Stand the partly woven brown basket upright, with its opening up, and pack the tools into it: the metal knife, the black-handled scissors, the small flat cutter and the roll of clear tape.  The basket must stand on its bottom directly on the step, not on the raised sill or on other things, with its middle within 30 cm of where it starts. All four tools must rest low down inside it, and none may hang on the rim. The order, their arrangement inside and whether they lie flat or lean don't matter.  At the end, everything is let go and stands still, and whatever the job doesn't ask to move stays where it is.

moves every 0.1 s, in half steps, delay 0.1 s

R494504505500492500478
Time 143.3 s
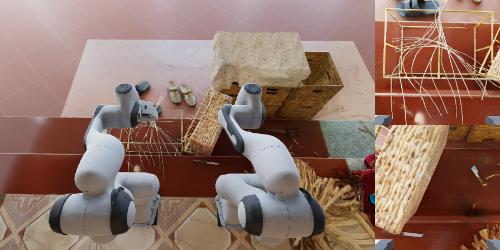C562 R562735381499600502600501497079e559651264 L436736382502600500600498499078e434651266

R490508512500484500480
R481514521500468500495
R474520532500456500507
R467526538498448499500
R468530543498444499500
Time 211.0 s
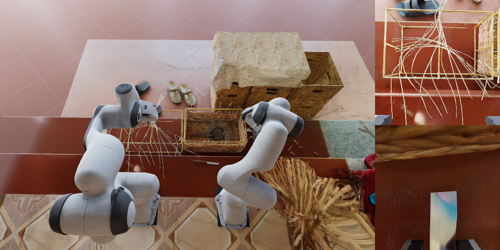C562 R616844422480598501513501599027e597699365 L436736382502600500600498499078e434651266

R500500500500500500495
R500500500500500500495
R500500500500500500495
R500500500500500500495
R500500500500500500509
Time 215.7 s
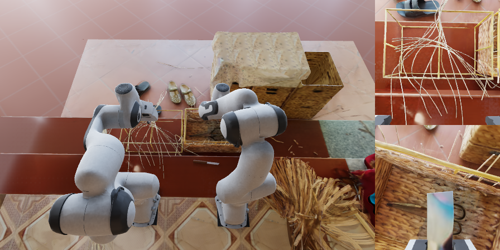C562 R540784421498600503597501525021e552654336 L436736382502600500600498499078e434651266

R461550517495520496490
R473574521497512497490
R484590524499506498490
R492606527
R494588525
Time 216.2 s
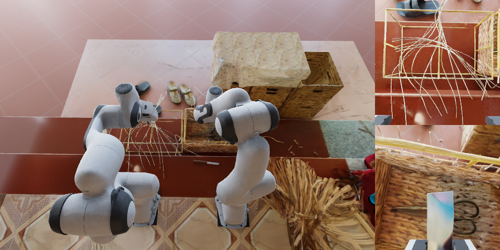C562 R534792419500600500599500515021e549658341 L436736382502600500600498499078e434651266

R492592525
R492594527
R490602526
R491586524
R489592524
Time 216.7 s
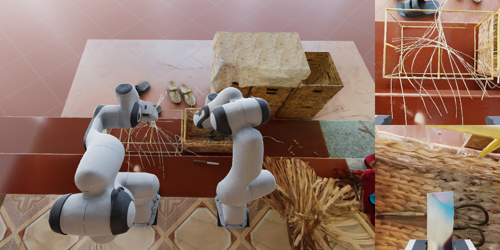C562 R535807420501600500599499515021e546666351 L436736382502600500600498499078e434651266

R489596524
R489602524
R491590522
R491584522
R491574522
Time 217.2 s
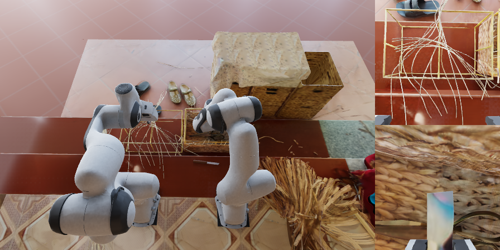C562 R535823420502600500599498516021e543676360 L436736382502600500600498499078e434651266

R491566522503502505490
R494560521503502505490
R494554519503502505490
R494548519
R494542519
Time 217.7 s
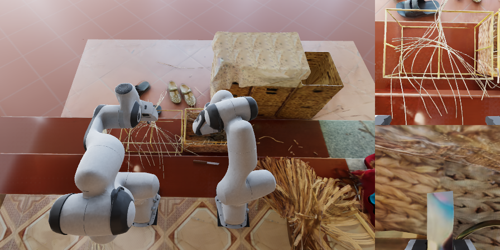C562 R534830420502600500599498516021e542683364 L436736382502600500600498499078e434651266

R492540519
R493538517
R493538517
R495534517
R495528517
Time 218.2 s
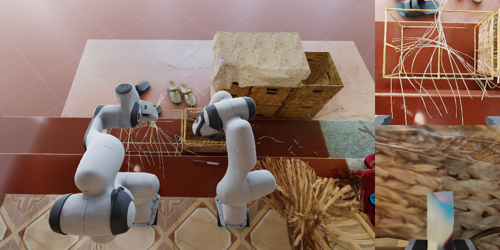C562 R534834420502600500599498516021e542686366 L436736382502600500600498499078e434651266

R495522517
R495520515
R493518515
R496516511
R498512508
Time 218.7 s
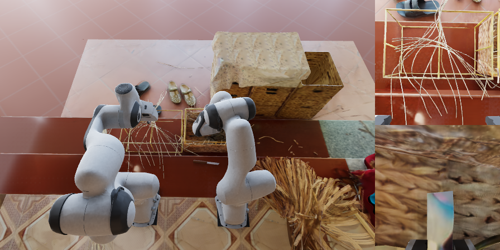C562 R534836422500600501599500515021e543688367 L436736382502600500600498499078e434651266

R499508504
hold
hold
R500496500
R501496498
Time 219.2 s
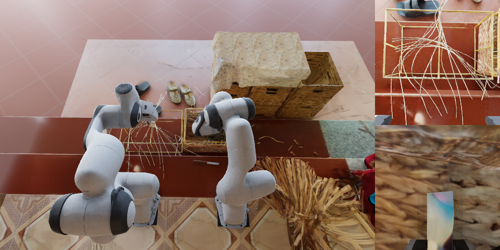C562 R534837423500600501599500515021e543690368 L436736382502600500600498499078e434651266

R501496498
R501496498
R501496498
R501496498
R501496498
R501496498
R501496498
R501496498
R501496498
R501496498
R501496498
R501496498
R501498496
R501498496
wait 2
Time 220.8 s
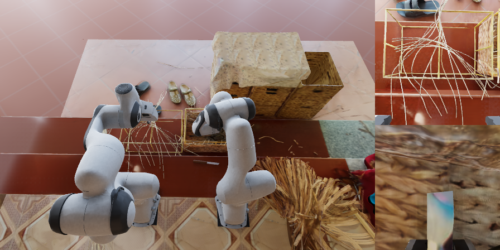C562 R534837423499600501599500515021e543689368 L436736382502600500600498499078e434651266

hold
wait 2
R500500500500500500517
R500500500500500500517
R500500500500500500514
hold
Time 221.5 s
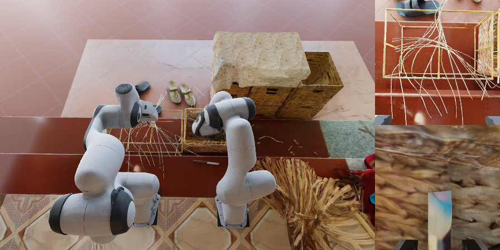C562 R534837423499600501599500515038e543689368 L436736382502600500600498499078e434651266

hold
hold
R500472500
R500442500
R500414500
R501396496
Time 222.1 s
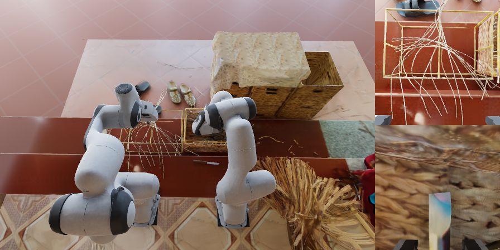C562 R533832423499600502599501515038e544685366 L436736382502600500600498499078e434651266

R502388494
R505414491
R505416489
R506416487
R505410489
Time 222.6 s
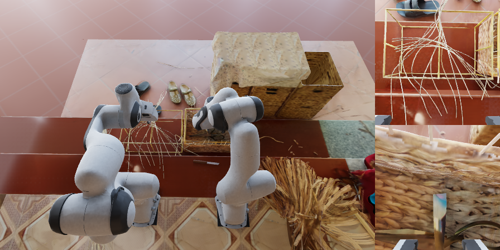C562 R533816424498600502599501515038e545673358 L436736382502600500600498499078e434651266

R503424490
R505418491
R507416492
R509408490
R509424492
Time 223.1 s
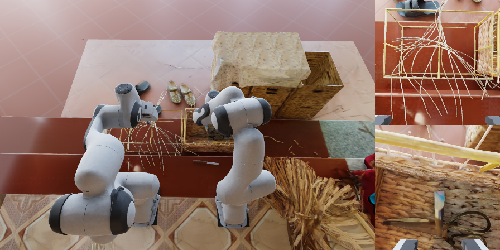C562 R533800423498600501599502515038e548663348 L436736382502600500600498499078e434651266

R528430483497506497500
R549436477497510497500
R565436472497516497500
R553452476499514498500
R563468473499518498500
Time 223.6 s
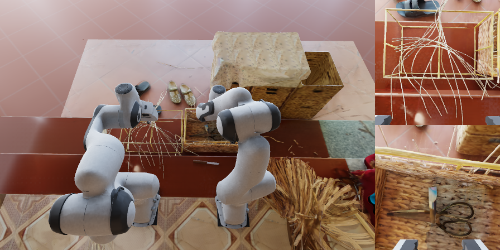C562 R541788421498600501599501510038e551656339 L436736382502600500600498499078e434651266

R570484469498520499500
R584492465496524499500
R571496472498522499500
R573496472498522499500
R573496472500524500500
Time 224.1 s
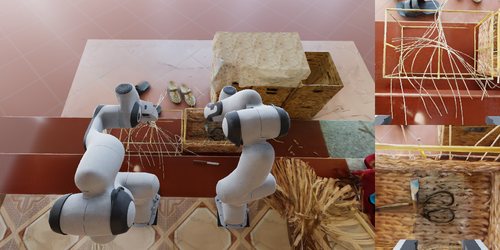C562 R554786415499600499600501499038e555653334 L436736382502600500600498499078e434651266

R582496471499526502500
R568496477500522500500
R572494478502522501500
R574496477502522501500
R583496473502524501500
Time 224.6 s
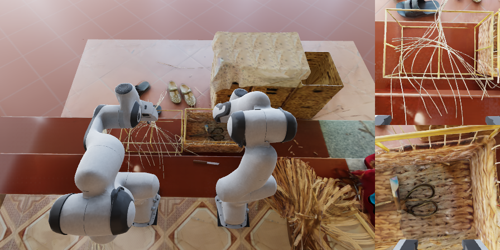C562 R568786409498600498599502485038e559651331 L436736382502600500600498499078e434651266

R571496480502518501500
R573496478502518501500
R578496478502518501500
R585498474502522501500
R571498480502518499500
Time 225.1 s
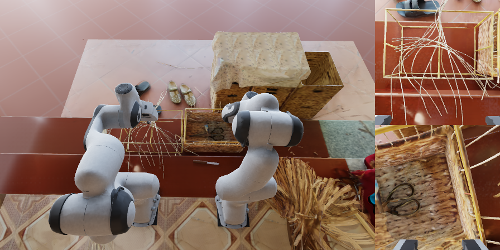C562 R582786404497600498596502471038e563650329 L436736382502600500600498499078e434651266

R573498478502518499500
R577498480502518499500
R587498476502520501500
R573498480502516501500
R577498480502518501500
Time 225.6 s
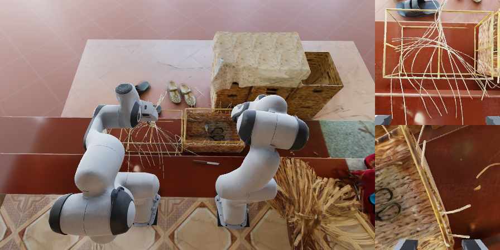C562 R595786399496600498592502461038e566650328 L436736382502600500600498499078e434651266

R578498478500518500500
R587498474500522500500
R573498480500516500500
R577498480500518500500 L512508495500494500462
R581500481498518499500 L522514490500488500462
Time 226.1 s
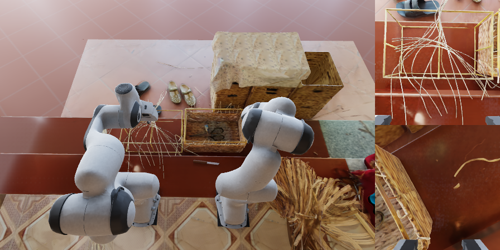C562 R608786394496600499586503449038e570650326 L436736382502600500600498499070e434651266

R592500480498520501500 L531522487500482500478
R577500486498516501500 L531522487500484500500
R584504486498518501500 L543530482502478501508
R588506485496518501500 L553536476502472499500
R598510482496520501500 L565542472502468499500
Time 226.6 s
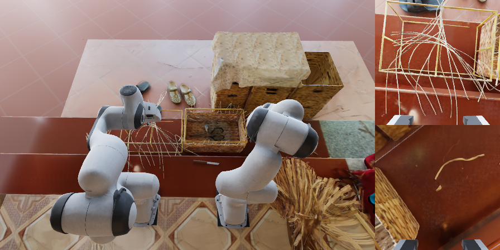C562 R621785388495600500579504439038e573650325 L440739380501600499600499508040e435651266

R583510488496516501500 L554536475502474499500
R586510486494518500500 L552536474502472499500
R590510486494518500500 L554538473504468499500
R600510482494520500500 L561542471504464499500
R586510486496516501500 L550536473504472499500
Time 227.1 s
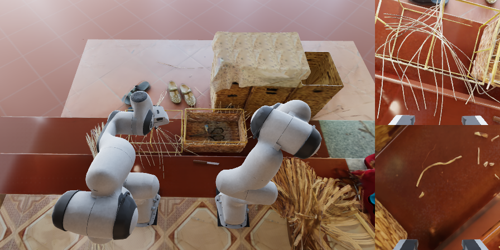C562 R637784382495600500570504428038e577652327 L452746376501600499596499527039e436651266

R589512483496518501500 L551536471504470501500
R593512482496520501500 L552538472502468499500
R602512481495520503500 L559542470502464499500
R586510484493516502500 L549536475502472499500
R591512484493516502500 L551538476502470501500
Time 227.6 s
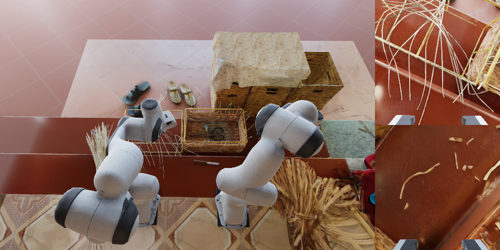C562 R651784377494600500560504420038e582654330 L461752371501600499590500544039e437651265

R593512484494518500500 L556542475502468501500
R602512481496520501500 L563548473500464500500
R588512485496516501500 L551542478500472500500
R591514482495518503500 L553544478500470500500
R594514481495518503500 L555546477501468498500
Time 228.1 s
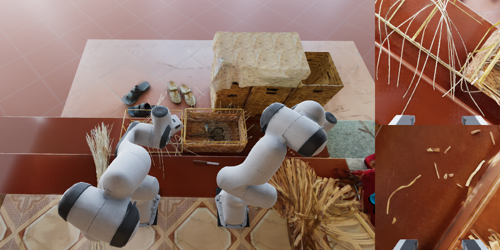C562 R665784372493600500550504413038e587657332 L470758367500600500581500559039e438651267

R603514477493522502500 L563550473501464498500
R589514481494516500500 L551542476499472498500e523490528
R591514477494518500500 L553544476498472499500e526490533
R591516476493522502500 L555544477498468499500
R599516470495524503500 L559548476500464500500
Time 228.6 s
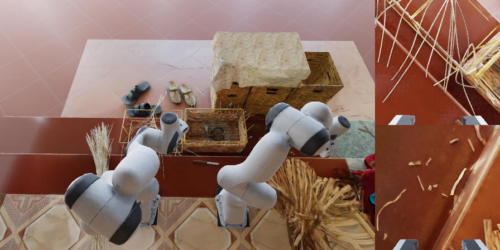C562 R678784367493600501539504408038e594661334 L480764362500600500569500572039e441649271

R585514476493522502500 L549540484498470499500
R585516467493522502500 L553540483499470498500
R584518463493524502500 L560542483499468498500
R591518457493528502500 L567546479499464498500
R578516465493522502500 L557538484497470497500
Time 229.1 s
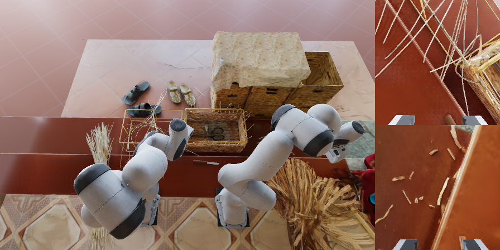C562 R692785359492600501527503404038e600666335 L489771358499600502555499584039e445648277

R577518459493518502500 L560540483495470496500
R575518454493516502500 L562542483495466496500
R580520445495514503500 L569546479497464497500
R566518453496512501500 L558538482497470497500
R565520445496510501500 L555538483497470497500
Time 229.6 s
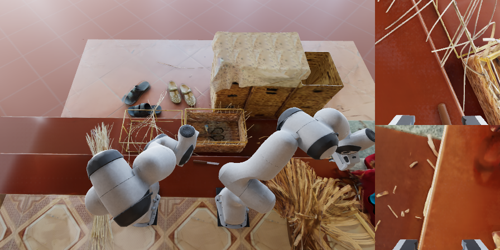C562 R703786349491600501517503402038e607671334 L499778354499600501539499592039e450647286

R562520440495508503500 L554538487497468497500
R563522429495508503500 L558542486497466497500
R555520442495506503500 L550536488495472496500
R553520437496506501500 L556540488494476494500
R551522434498506501500 L560544487494478494500e460512707
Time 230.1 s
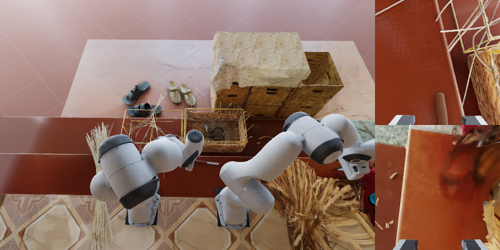C562 R710787338491600501512502401038e612674331 L505783352498600502524498597039e453646297

R553522428497506503500 L567550485494478492500
R548520437497504503500 L566544482491480489500e463528698
R545520443497504503500 L563554484489484488500e480542688
R542518452 L555562485488488490500
R538518459496502501500 L546562487487490494500
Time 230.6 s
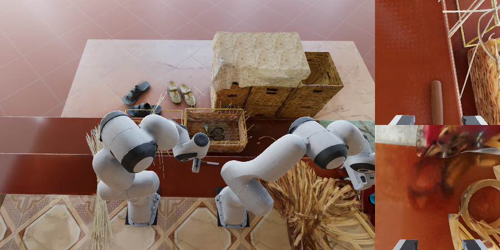C562 R717788324491600501507502400038e617677328 L513790352499600504516497599039e451649322

R534518464 L538554491491494495500
R530518469495502503500 L535542494493496496500
R528516475 L530534497497496497500
R525516478 L528528498
R525516480 L524526497
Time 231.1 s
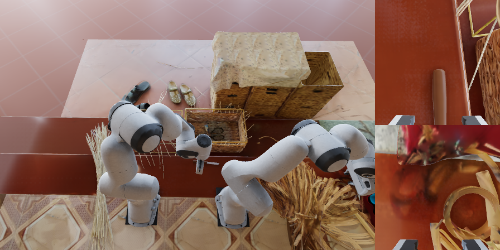C562 R719789319491600501505501400038e620679326 L516797351499600501514499599039e453654335

R523516480498500501500 L522526496
R523514478 L521528498
R522514482 L520524498
R519514487 L516518496
R517514493 L514514494
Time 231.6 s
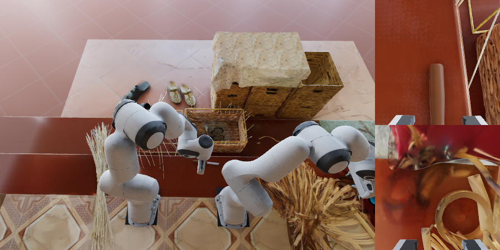C562 R721789316491600501504501400038e621680325 L519800352499600501514499599039e455656339

R514514496 L512512495
R513512498 L510510495
R513512498 L510510495
R511512497 L508508494
R509510497 L507506496
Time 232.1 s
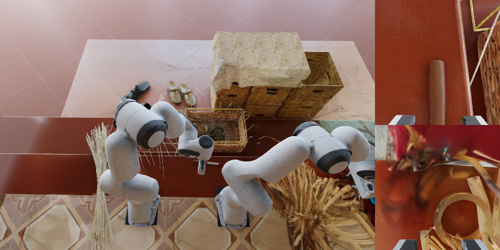C562 R722790316491600500504501400038e622681325 L519800351500600500513500599039e456657340

R506506495 L504504499
R503500497
hold
R500496500
R498496501
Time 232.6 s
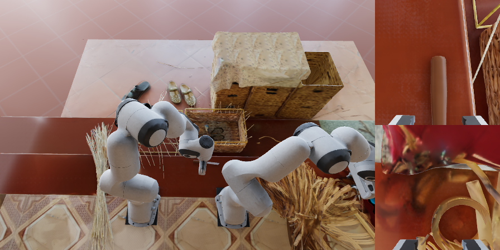C562 R723791315491600499505500400038e623683326 L520801351500600500513500599039e456658341

R498498501
R496498501
R496498501
R496498501
R496498501
R496498501
R496498501
R496498501
R496498501
R496498501
R496498501
R498498501
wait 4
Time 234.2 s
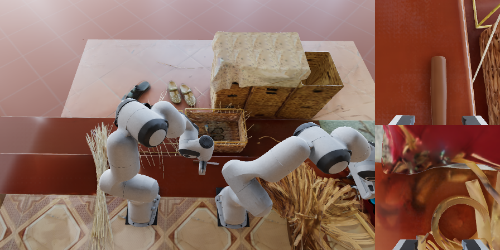C562 R723791315490600500504500400038e623683326 L520801351500600500513500599039e457658341

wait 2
R493526504499506502500 L500514500
R488548507501510504500 L500528500
R490546505499510504500 L502528501
R494556505497510503500 L507536498
R500558500496512501500 L511542499496496499500
R504560499496512501500 L511546499494496498500
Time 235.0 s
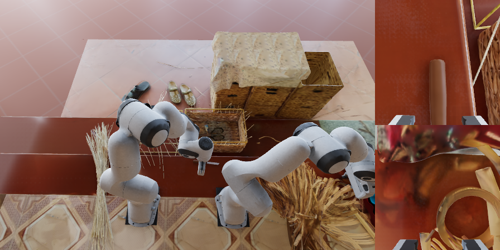C562 R719796317487599501502502400038e623684326 L519803351500600502514498599039e458659342

R507554498496510499500 L511544499494496500500
R512548495497508497500 L511536499494496500500
R516542495497508497500 L510528501494496500500
R518538495497506497500 L508520500
R520536496497506497500 L508518500
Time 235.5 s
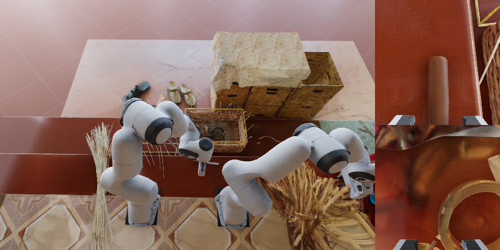C562 R717803317485599502500502400038e625687327 L520807351500600501513499599039e461662345

R522534496497506495500 L506516500
R524536497495506494500 L506516500
R524534497495506494500 L504516499
R524528497495504494500 L504514499
R524524497497504495500 L502508499
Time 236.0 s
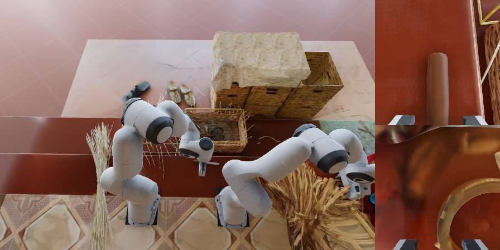C562 R717806317485599502499501400038e626689327 L520808351500600500512500599039e461663346

R524520497497506495500
R524516497497506495500
R524516497497504495500 L500496500
R524516497497504495500 L499496502
R520516498 L498496501
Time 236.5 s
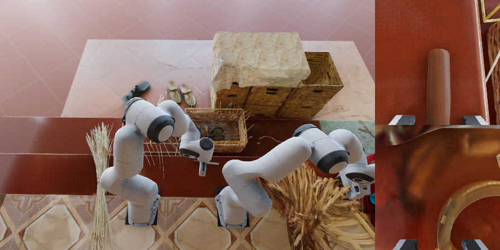C562 R718807317486599501499501400038e626690327 L521810351500600498512502599039e461665347

R515514498 L498496501
R509508499 L498496501
R504502499 L498496501
L498496501
L498496501
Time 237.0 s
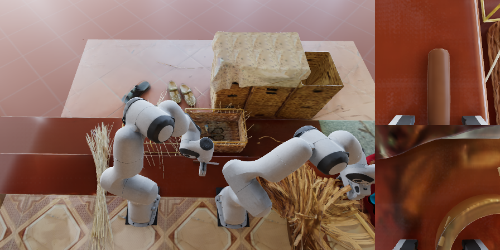C562 R720809317487599501497500400038e628692327 L521810351500600498511502599039e461664347

R498498501 L498496501
R496498501 L498496501
R496498499 L498496499
R496498499
R496498499
R496498499 L497498497
R496498499 L497500497
R496498499
R496498499
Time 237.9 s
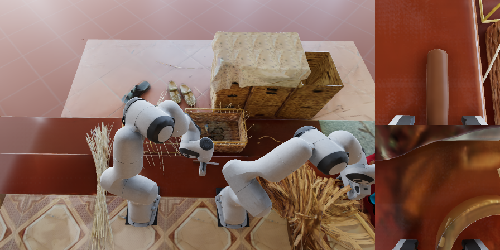C562 R720809317487599501497500400038e628692327 L521809351500600499512501599039e461664347

R496498499
R496498499
R498498501
R498496501
R498496501500500500462 L500500500500500500461
R498496501500500500462 L500500500500500500461
R498496501500500500479 L500500500500500500477
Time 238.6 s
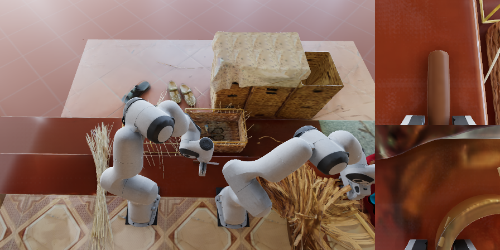C562 R720809317487599501497500400013e628692327 L521809351500600499512501599017e461664347

R498496501500500500487 L500500500500500500483
R499496502500500500487 L500500500500500500483
R499498502500500500487 L500500500500500500483
hold
hold
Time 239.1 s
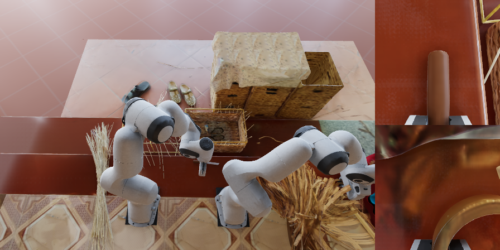C562 R720809317487599501497500400013e627692327 L521809351500600499512501599017e461663346

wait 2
R507496517 L500486500
R515492534 L500470500
R521484548 L500444500
R527480556 L498424501
R523458555 L491398503
R516438549 L486380504
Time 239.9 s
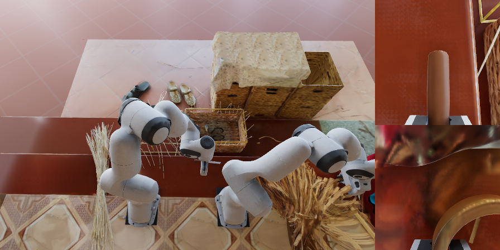C562 R722806325489599502497502400013e626691329 L523800351502600498510502600017e457659341

R510432535 L480408504503506503490
R506434521496500505490 L475446505505506506490
R503444509494500505490 L474478503505506506490
R501458502494500505490 L485494500499504504490e499490477
R501468498493500504490 L494498500
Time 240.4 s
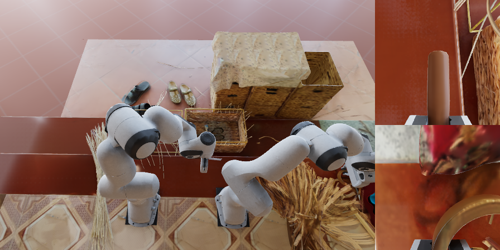C562 R723795332489599504497503400013e624687330 L521789351501600501510499599017e451651329

R499476498493500504490
R499478498493500504490
R499480498493500504490
R499478498493500504490
R499478496493500504490
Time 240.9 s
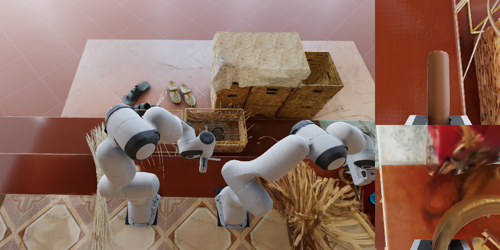C562 R723792334488599504497503400013e623685330 L520789351501600499512501599017e451651329

R500482494493500504490
R500488492493498504490
R500492492493498504490
R499496489493500504490
R501496490493500504490
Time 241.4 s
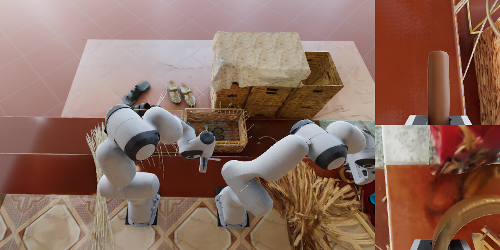C562 R723790334488599503497503400013e622685330 L520789351501600499512501599017e451651328

R501496490493500504490
R502496492
R503498497
R504500499
R504502501
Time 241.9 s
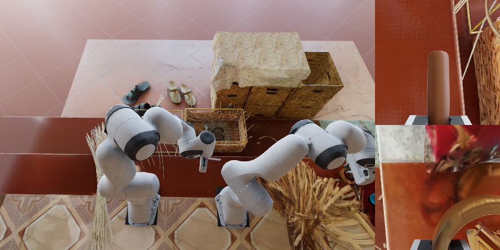C562 R723789333487599501497500400013e622685330 L521789351501600500512500599017e451651328

R504504501
R504506499
R502506499
R502506499
R502504499
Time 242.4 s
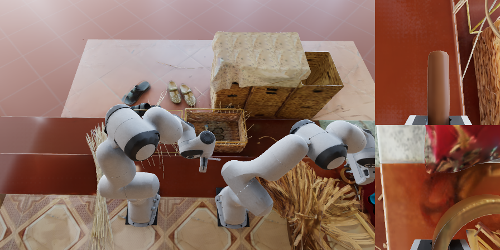C562 R723789333486599500497500400013e622685330 L521789351501600500512500599017e451651328

hold
hold
hold
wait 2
R482494518502492499490 L502498521500510500490
R466488536502482499490 L504498547500520500490
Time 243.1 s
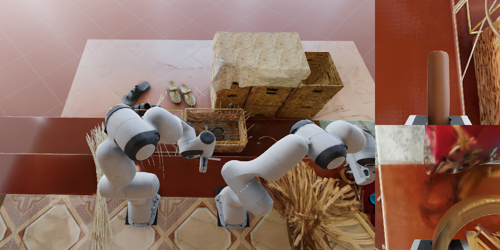C562 R723790333487599500497499400013e622685330 L521789352500600500512500599017e451651329

R452482548502476499490 L506496575500530500490
R440476553505472497490 L507498594498536499490
R440474546505474497490 L507502594498536499490
R440472540506474495490 L509506595496538499490
R439474536507472496490 L509508595496540499490
